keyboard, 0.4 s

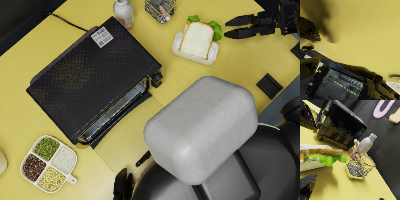R 245 1060 446, -94 34 -3, 23 71 67, 92. L -74 1135 -27, 13 42 90, -40 -81 43, 35. Camera 1173, 0 98 19, 100 0 0

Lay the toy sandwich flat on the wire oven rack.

R> f6 s3 e1 L> x2
